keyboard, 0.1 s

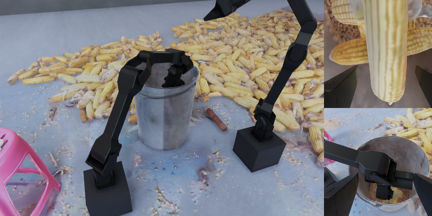R 164 181 819, -78 59 22, 36 13 92, 61. L 8 562 873, -26 94 21, -58 2 -81, 63. Camera 761, 0 57 82, 100 1 0

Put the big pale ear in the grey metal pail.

L> d1 r5 s1 z9
